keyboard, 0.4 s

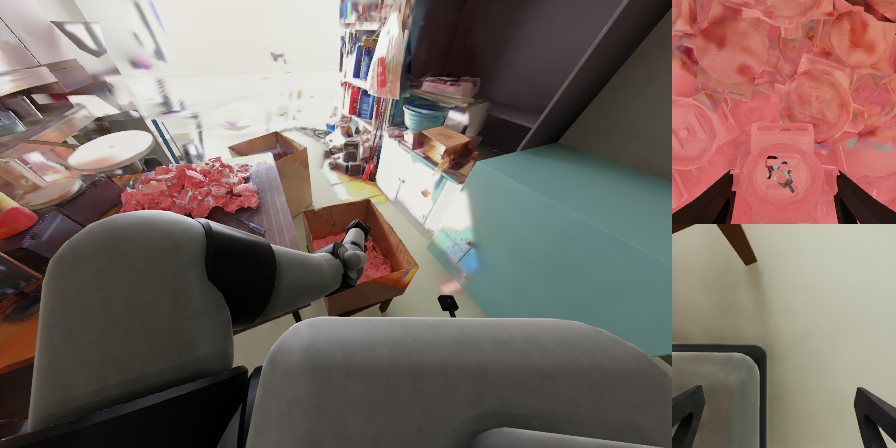R 339 685 174, 0 93 38, 100 1 -1, 89. L 87 704 492, 17 96 21, 77 1 -64, 57. Base. Camera 402, 1 72 69, 100 -1 0

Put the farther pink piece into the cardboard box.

R> d1 x1 L> f12 x6
